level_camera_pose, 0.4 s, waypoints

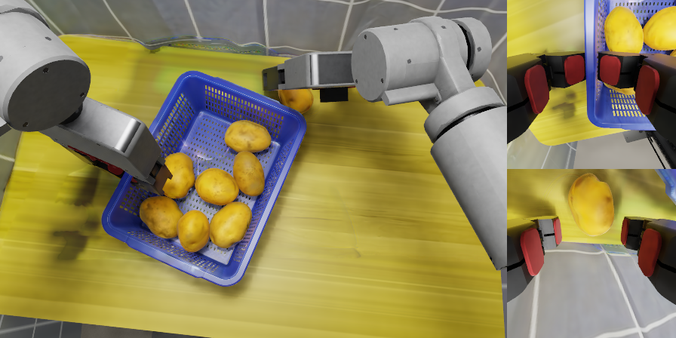R 98 727 398, -23 88 42, -97 -19 -15, 106. L -209 697 189, 0 100 0, 90 0 -45, 2. Camera 787, 1 96 27, 100 -1 0
R524682350477588542403481485106 L448674297500600500590500455002

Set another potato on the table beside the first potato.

R518656336466587536411484457106 L448675297500600500589500455000
